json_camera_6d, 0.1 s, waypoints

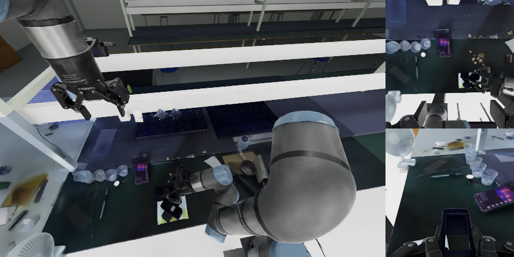R -131 295 671, -83 38 40, 0 -73 68, 46. L -239 -33 392, 0 68 73, 99 -11 11, 88. Camera 786, 0 -67 -74
{"right": {"position": [-0.131, 0.295, 0.671], "rotation": [-0.551, -0.565, -0.614, -0.004, -0.734, 0.679], "gripper": 0.046}, "left": {"position": [-0.239, -0.033, 0.392], "rotation": [-0.155, -0.725, 0.671, 0.988, -0.112, 0.107], "gripper": 0.088}}

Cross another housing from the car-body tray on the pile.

{"right": {"position": [-0.107, 0.331, 0.625], "rotation": [-0.519, -0.511, -0.685, -0.157, -0.731, 0.664], "gripper": 0.020}, "left": {"position": [-0.239, -0.032, 0.393], "rotation": [-0.156, -0.726, 0.670, 0.988, -0.118, 0.103], "gripper": 0.088}}
